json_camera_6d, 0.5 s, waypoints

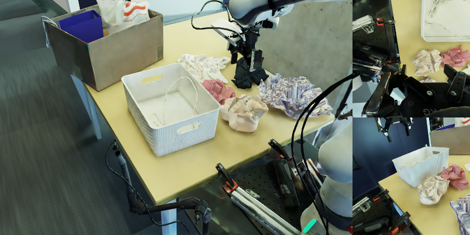R 224 -164 1042, 0 76 65, -43 -59 69, 88. Camera 878, 0 -76 -65
{"arm": {"position": [0.224, -0.164, 1.042], "rotation": [-0.903, 0.279, -0.327, -0.430, -0.587, 0.686], "gripper": 0.088}}

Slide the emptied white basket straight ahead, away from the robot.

{"arm": {"position": [0.223, -0.167, 1.043], "rotation": [-0.902, 0.281, -0.328, -0.432, -0.584, 0.687], "gripper": 0.088}}
